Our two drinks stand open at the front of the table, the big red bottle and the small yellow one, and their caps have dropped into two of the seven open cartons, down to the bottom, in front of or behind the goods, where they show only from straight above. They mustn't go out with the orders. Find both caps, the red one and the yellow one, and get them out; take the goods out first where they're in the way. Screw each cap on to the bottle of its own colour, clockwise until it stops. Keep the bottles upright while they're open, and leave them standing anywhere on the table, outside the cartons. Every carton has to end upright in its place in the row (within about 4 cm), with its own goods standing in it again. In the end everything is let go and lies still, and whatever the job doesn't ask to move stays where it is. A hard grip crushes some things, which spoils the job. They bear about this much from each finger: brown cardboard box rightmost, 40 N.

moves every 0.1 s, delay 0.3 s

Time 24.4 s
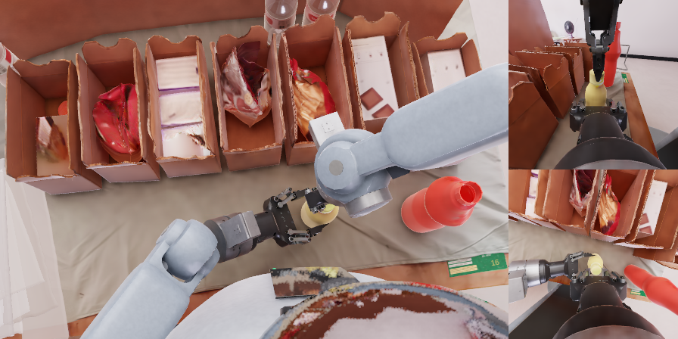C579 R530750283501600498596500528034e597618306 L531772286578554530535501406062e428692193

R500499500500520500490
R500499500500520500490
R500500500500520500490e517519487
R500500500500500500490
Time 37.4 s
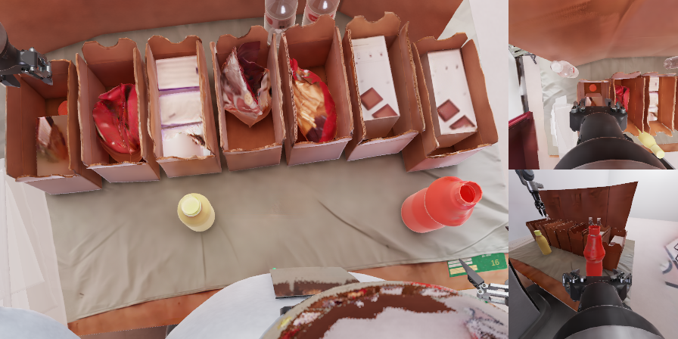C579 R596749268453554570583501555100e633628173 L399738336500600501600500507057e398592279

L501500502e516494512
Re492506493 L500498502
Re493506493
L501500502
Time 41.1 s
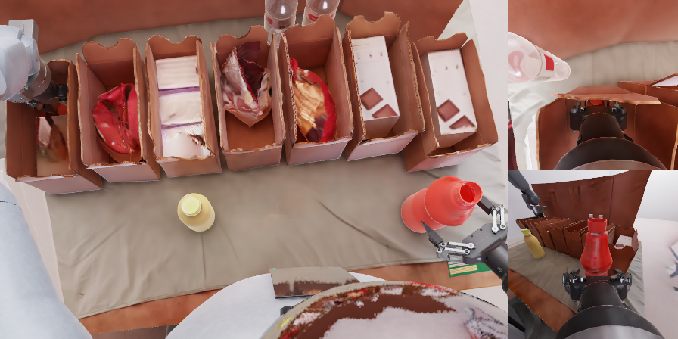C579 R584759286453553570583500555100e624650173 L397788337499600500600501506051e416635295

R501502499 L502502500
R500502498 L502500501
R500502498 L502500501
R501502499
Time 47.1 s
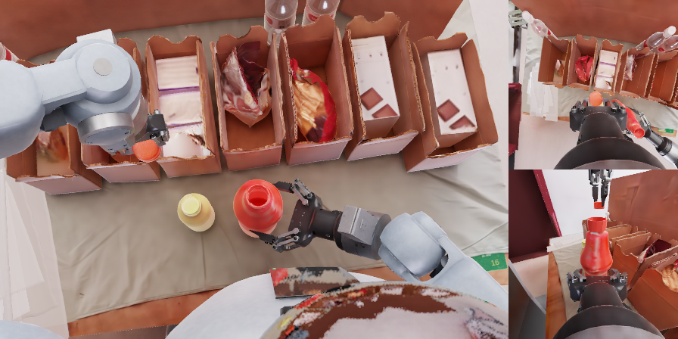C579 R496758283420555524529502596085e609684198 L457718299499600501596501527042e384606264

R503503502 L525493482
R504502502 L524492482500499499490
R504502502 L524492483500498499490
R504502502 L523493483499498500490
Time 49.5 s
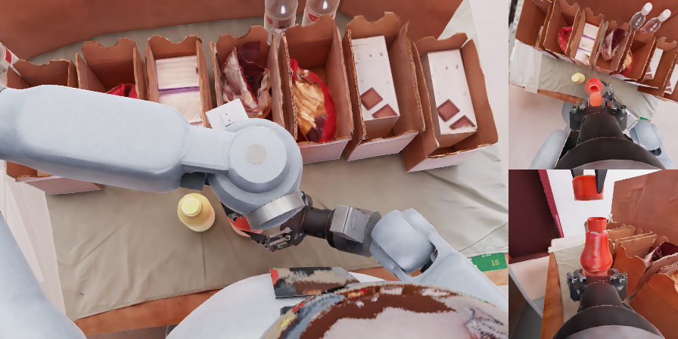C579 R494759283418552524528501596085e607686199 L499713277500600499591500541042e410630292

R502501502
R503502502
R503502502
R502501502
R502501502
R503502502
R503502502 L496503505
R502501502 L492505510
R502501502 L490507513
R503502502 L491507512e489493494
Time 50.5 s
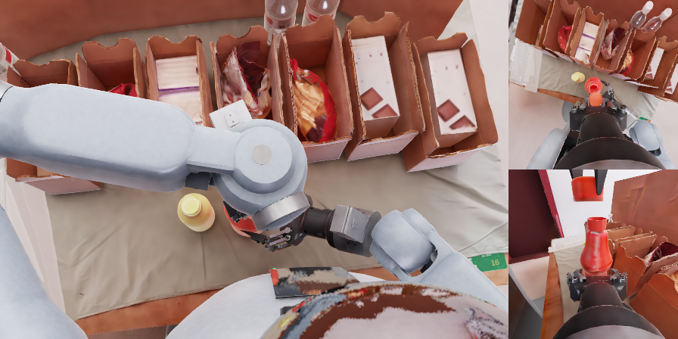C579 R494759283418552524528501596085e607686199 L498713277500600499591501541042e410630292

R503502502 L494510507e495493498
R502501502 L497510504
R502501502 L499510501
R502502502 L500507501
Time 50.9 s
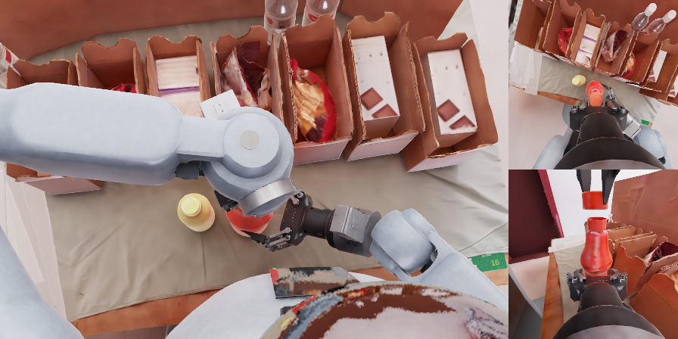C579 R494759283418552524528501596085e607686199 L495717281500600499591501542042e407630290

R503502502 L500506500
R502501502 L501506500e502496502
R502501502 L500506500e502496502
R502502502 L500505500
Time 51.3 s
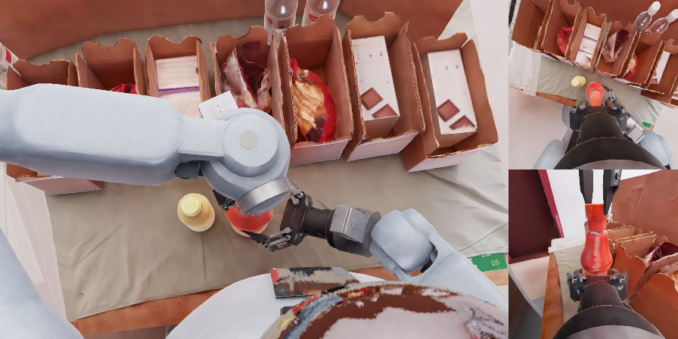C579 R494759283418552524528501596085e607686199 L495720282500600499591501542042e407629290

R503502502 L500505500
R503501502 L500505500
R502501502 L500503500
R502502502
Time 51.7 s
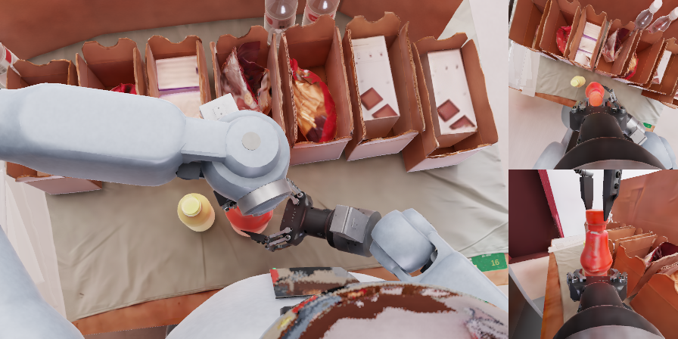C579 R494759283418552524528501596085e607686199 L495722282500600499591501542042e408629290

R502502502
R502501502
R502501502
R502501502
R502501502
R502501502
R502501502
R502501502
R502501502
R502501502
R502501502
R502501502 L500502500
R502501502 L500503500
R502501502 L500503500500508500490
R502501502 L500502500500516500490
R502501502 L500501500500519500490
R502501502 L499500500500520500490
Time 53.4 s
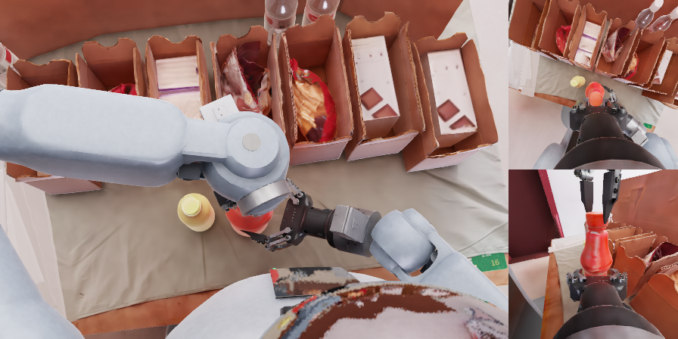C579 R494759283418552524528501596085e607686199 L495723282500600499593501538042e408629291

R502501502 L499499500500520500490e504481505
R502501502 L500499500500519500490e505480506
R502501502 L500500500500519500490
R502501502 L500502500500520500490
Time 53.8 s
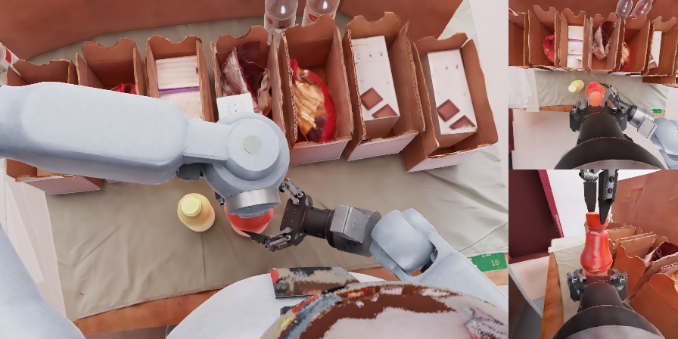C579 R494759283418552524528501596085e608685199 L495723282500600499600500510042e409625292

R502501502 L500502500500520500490
R502501502 L500502500500520500490
R502501502 L500501500500519500490e505485504
R502501502 L499500500500519500490e505484504
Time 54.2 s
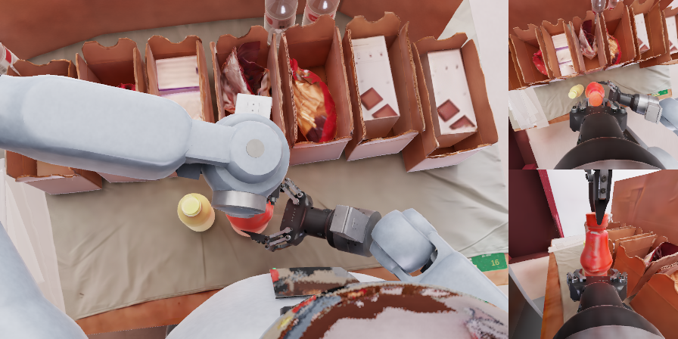C579 R494759283418552524528501596085e608685199 L494723282499600500598501480042e410620293

R502501502 L499499500500520500490
R502501502 L499499500500520500490
R502501502 L500500500500519500490
R502501502 L500501499500519500490
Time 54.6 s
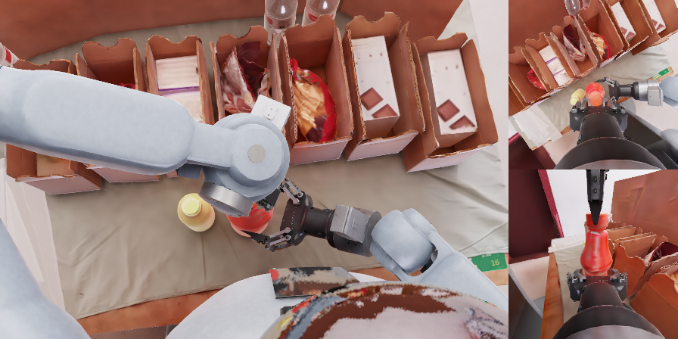C579 R494759283418552524528501596085e608685199 L494723283499600500588500453042e412616295

R502501502 L500502499500517500490e508484504
R502501502 L499503499500515500490e510480505
R502501502 L499502500500513500490
R502501502 L499501500500511500490
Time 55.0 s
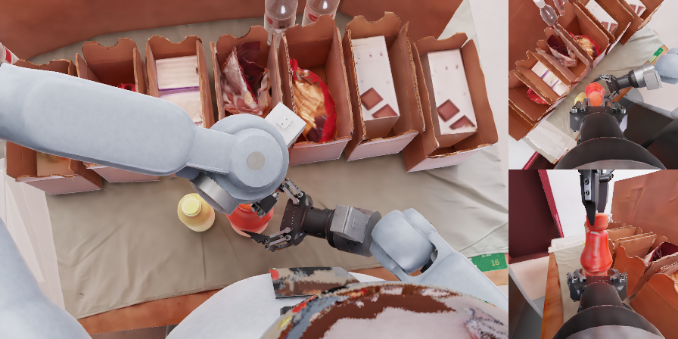C579 R494759283418552524528501596085e608685199 L494723283499600500573501431042e413613295

R502501502 L499501499500510500490e512480504
R502501502 L499501499500510500490e516473505
R502501502 L499500500500510501490
R502501502 L499500500499509501490
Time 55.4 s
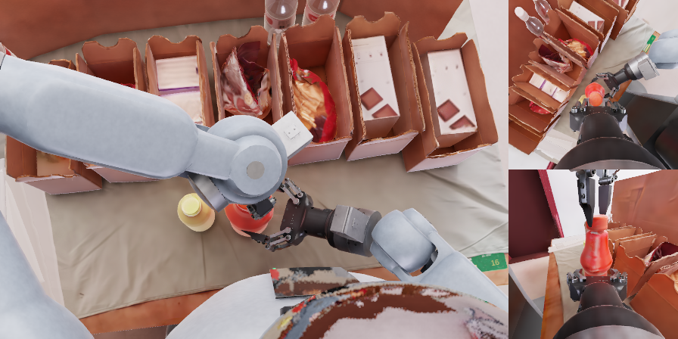C579 R494759283418552524528501596085e608685199 L494724283500600501559501420042e416608297

R502501502 L499502499499509500490e513482503
R502501502 L499503499500509500490e517477503
R502501502 L499502500500509501490
R501501502 L499500499500508500490
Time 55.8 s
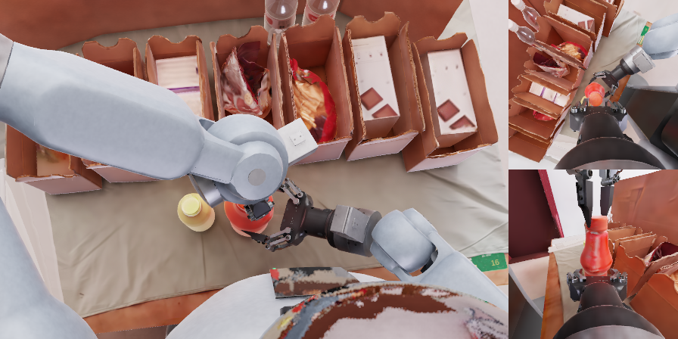C579 R494759283418552524528501596085e608685199 L495724283500600500548500412042e420601298

R501501502 L498499499500508500490e514480500
R501501502 L498499499500508500490e519473500
R501501502 L498499500500510501490
R501501502 L499500499500511501490
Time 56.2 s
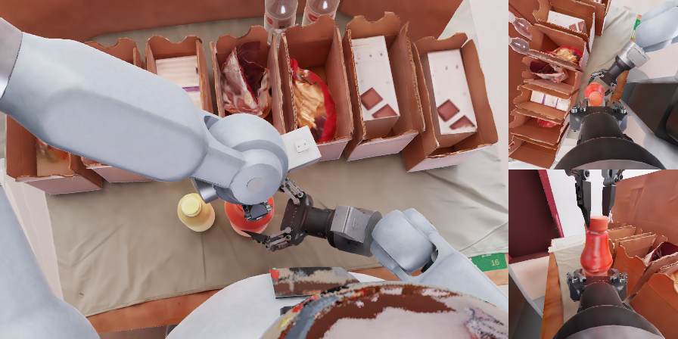C579 R494759283418552523528501596085e608685199 L495724283500600501536501407042e425595299

R501501502 L499502499499514500490e517483500
R501501502 L499503499499517500490e522478499
R501501502 L498501499500518501490
R501501502 L498499499500519501490
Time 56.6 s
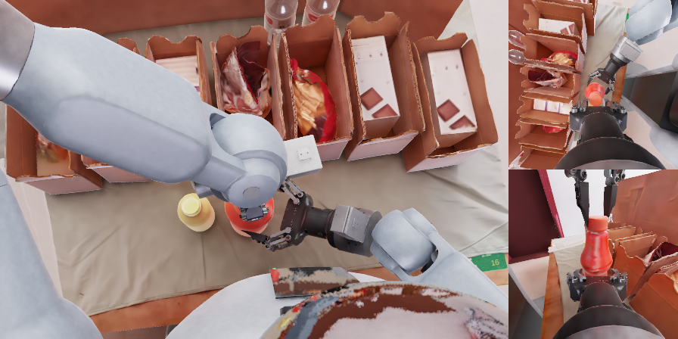C579 R494759283418552523528501596085e608685199 L495724284500600501519501402042e431588299

R501501502 L499497499500519500490e522477495
R501501502 L499497499499519500490e528472494
R501501502 L498499499500520501490
R501501501 L499501499500519501490
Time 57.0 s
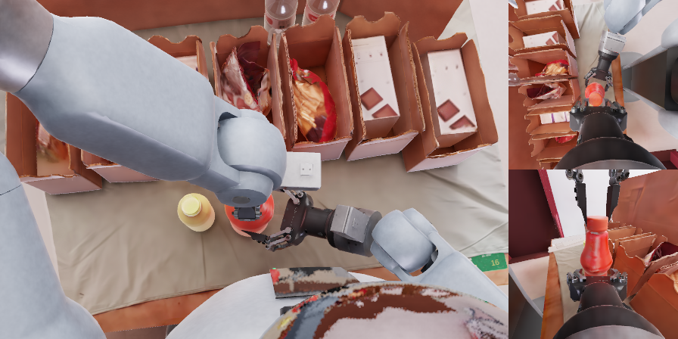C579 R494759283418552523528501596085e608685199 L495725284500600501492501400042e438581299

R501501501 L499503499500519500490
R501501501 L499503499499519500490e516491497
R501501501 L499500498499519500490e513491497
R501501501 L499499498500521500490e509493497
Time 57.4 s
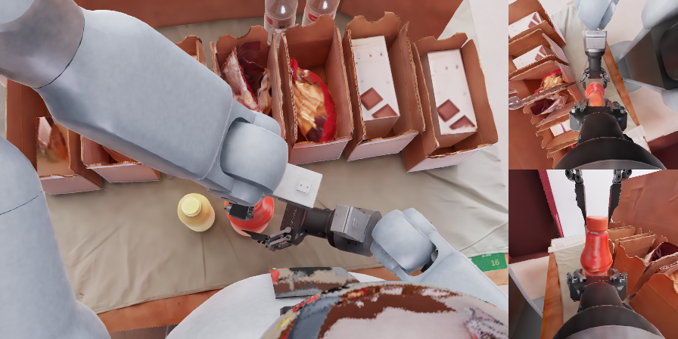C579 R494759283418552524528501596085e608685199 L496725284500600501463501407042e446574297

R501501501 L498500499500522501490
R501501501 L499501498499519501490
R501501501 L499502498499519501490e496505503
L499502499500519500490e487509504
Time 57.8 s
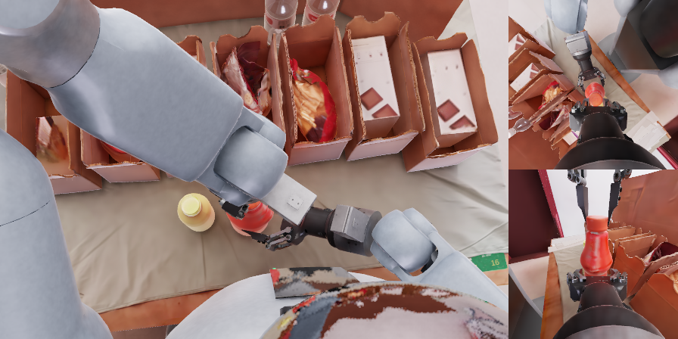C579 R494759283418552524528501596085e608685199 L496725284500600501438501422042e450572296

L499502498500518500490
L500500500500500500490
L500500500500500500490
L501499500
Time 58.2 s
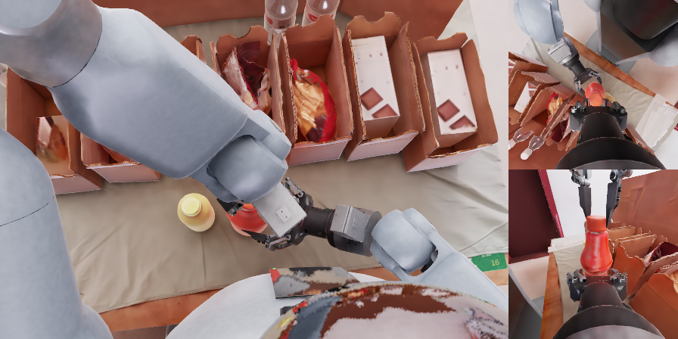C579 R494759283418552524528501596085e608685199 L496725284500600501420501441043e451572296

L501498500
L500498500
hold
L500498500500506500490
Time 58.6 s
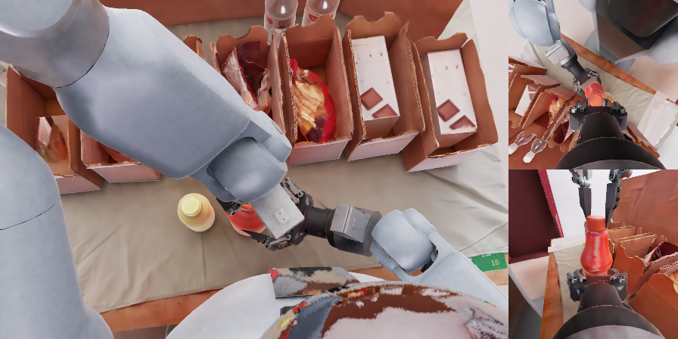C579 R494759283418552524528501596085e608685199 L496725284500600501420501440042e452571296

L500500500500511500490
L500500500500500500490
R500501498 L500500500500500500490
hold
hold
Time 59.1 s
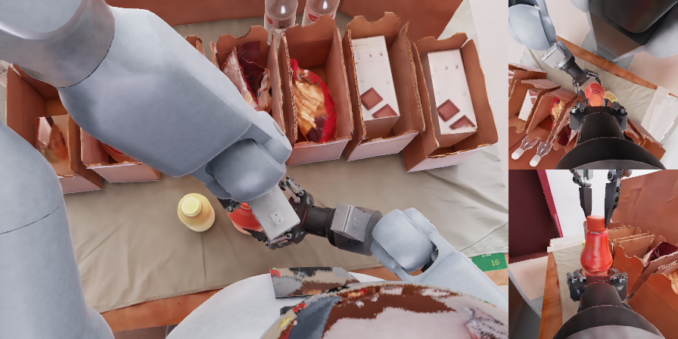C579 R495759284418552524529500596085e608685199 L496725284501600501416501445043e453570296

hold
hold
R500501499500499500519 L500500500500500500522
R500501499500499500519 L500500500500500500522
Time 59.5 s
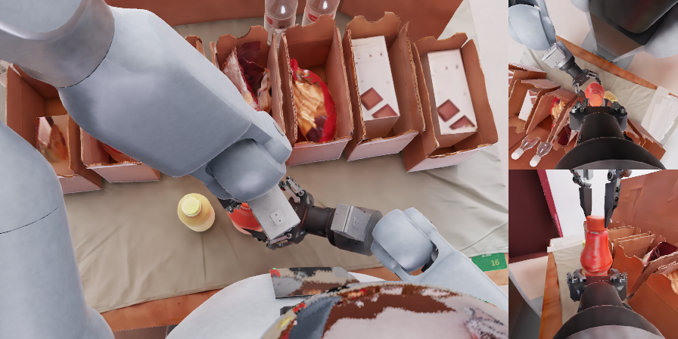C579 R495759284418553524529500596085e608685200 L496725284501600501415501447042e453570296

R499500499500500500516 L500500500500500500518
R496496500500500501505 L500500500500500500505
R496495500
R497497501
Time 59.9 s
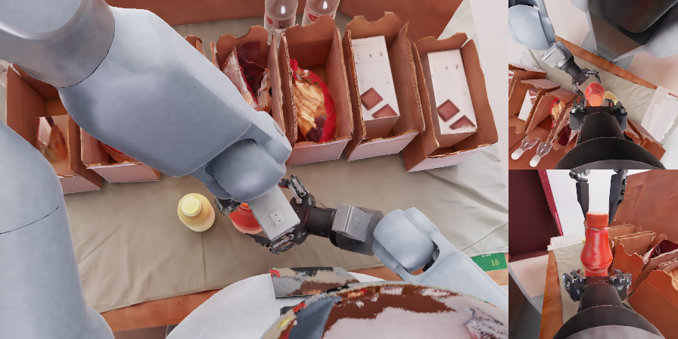C579 R496761284419554524528500596102e608685200 L496725284501600501415501447063e454570296

R498498501
R509491497 L500485500
R519485493 L500470500
R517489495 L503475500e467494492
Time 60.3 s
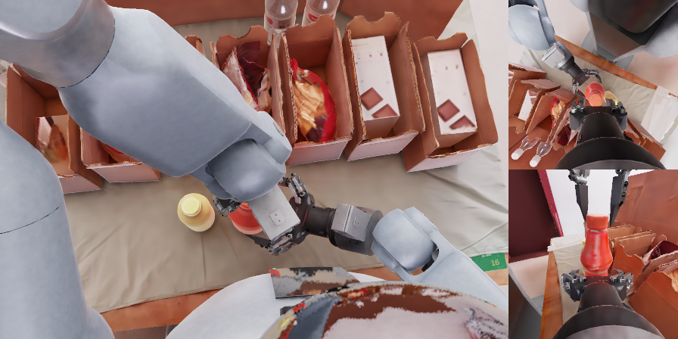C579 R495760284419553524528500596103e609685199 L496725284501600501415501447063e452569295

R521484494 L503470499e459496491
R530477490 L503458497
R529480492 L504469501
R516486494 L503490501e486502497
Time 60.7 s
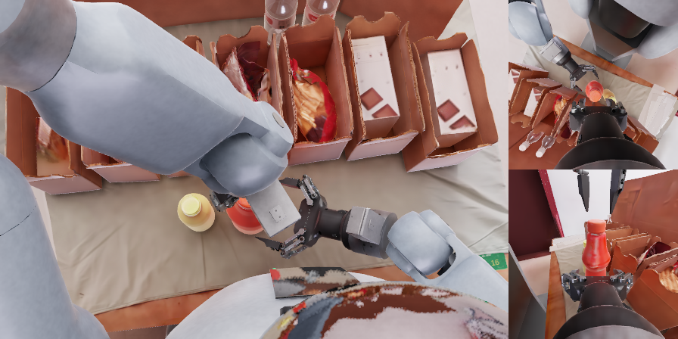C579 R502754281418553523528501596103e614680197 L495715284500600501416500447063e445564291

R511490496 L502499498e487510505
R510493497 L503499498
R508495498 L502499499
R506496498
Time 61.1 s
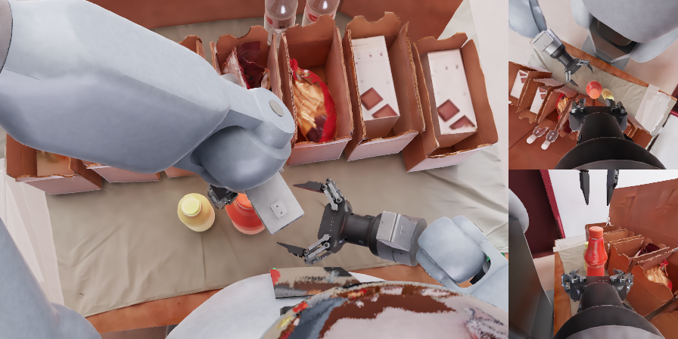C579 R510748279418553524528501596103e621673194 L496707285500600501415501447063e438561287

R506496498
R505496498 Le492506502
R505496499 Le492507503
R505496499
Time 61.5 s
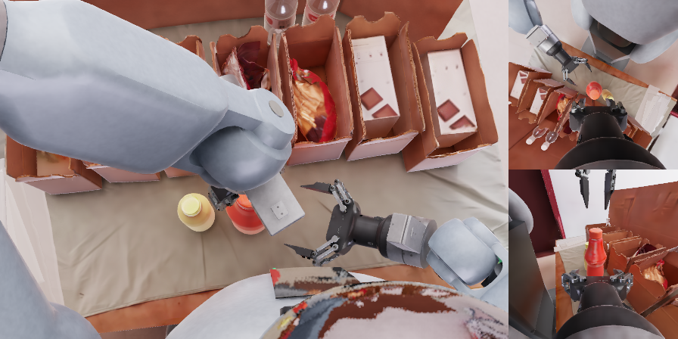C579 R513746278418553524528501596103e623670193 L496707284501600501415501447063e436563287

R504498499
R502499499
hold
hold
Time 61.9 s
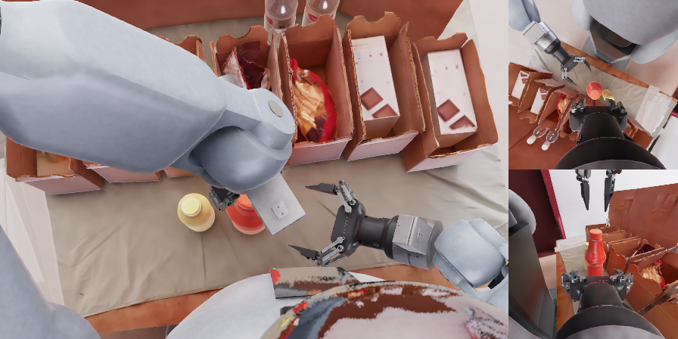C579 R515745278418553524528501596103e624669193 L496707284501600501415501447063e435564288

hold
hold
hold
hold
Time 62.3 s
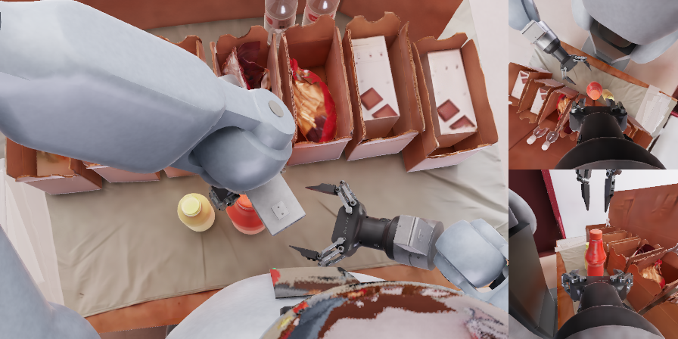C579 R515745278418553524528501596103e624668193 L496707284501600501415501447063e435564288

hold
hold
hold
hold
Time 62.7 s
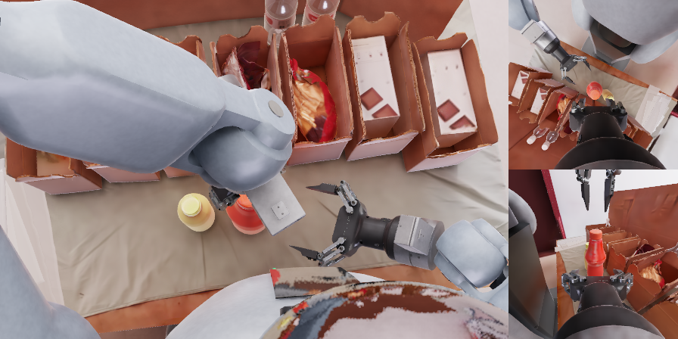C579 R515745278419553524528501596103e624668193 L496707284501600501415501447063e435564288

hold
hold
hold
hold
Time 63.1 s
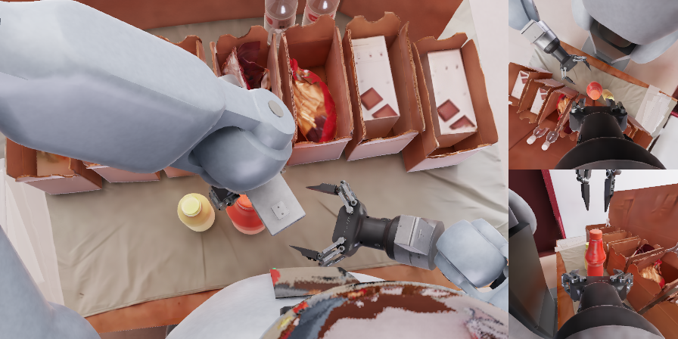C579 R515745278419553524528501596103e625668193 L496707284501600501415501447063e435564288

hold
hold
hold
